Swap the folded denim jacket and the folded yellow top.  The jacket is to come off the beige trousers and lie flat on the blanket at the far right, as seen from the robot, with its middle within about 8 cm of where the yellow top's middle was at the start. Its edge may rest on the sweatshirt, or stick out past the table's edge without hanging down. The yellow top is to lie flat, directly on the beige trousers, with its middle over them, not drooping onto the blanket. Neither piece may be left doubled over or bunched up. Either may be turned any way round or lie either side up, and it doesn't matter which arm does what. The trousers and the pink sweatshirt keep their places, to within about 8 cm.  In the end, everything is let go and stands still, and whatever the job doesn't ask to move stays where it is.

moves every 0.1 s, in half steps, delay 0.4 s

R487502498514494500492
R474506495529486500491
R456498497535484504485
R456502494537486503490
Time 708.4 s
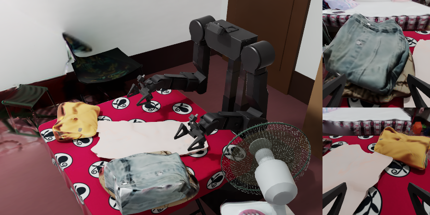C534 R463775670423536448444501583099e552785745 L524771575422534447444502583099e628785629

R463514490534484499485
R466516489534484499490
R460516495536484500485
R461516493536484500490
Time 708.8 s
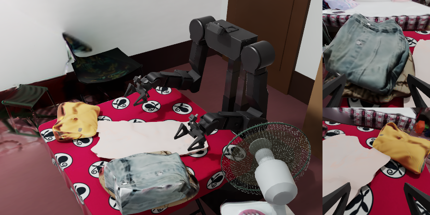C534 R457775671428549451437483576081e541782747 L524771575422534447444502583099e628785629

R460518495536484500485
R460518495534484499490
R461522498536486497492
R459522497536486500500
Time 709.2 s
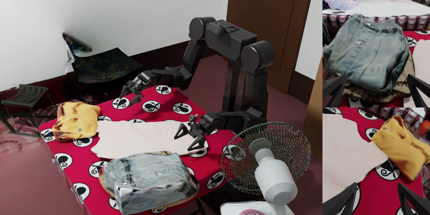C534 R451777669433561457429466562060e527777749 L524771575422534447444502583099e628785629

R462524496536484500500
R461528498537486498500
R458530501537488498495
R460530499537486498495
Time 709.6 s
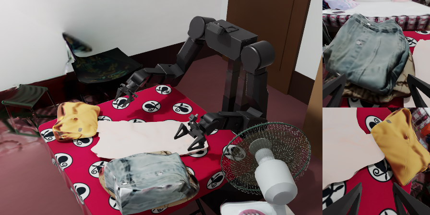C534 R443780668437570466423452543048e513771748 L524771575422534447444502583099e628785629

R464530503536488497495
R468528505530490498500
R474526502524492497500
R485520504514496497500
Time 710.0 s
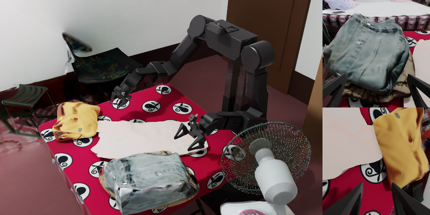C534 R436783667440577479420444521043e502764745 L524771575422534447444502583099e628785629

R488516504513496499500
R489518505514494500500
R484516502514496500500
R483514503513496499500
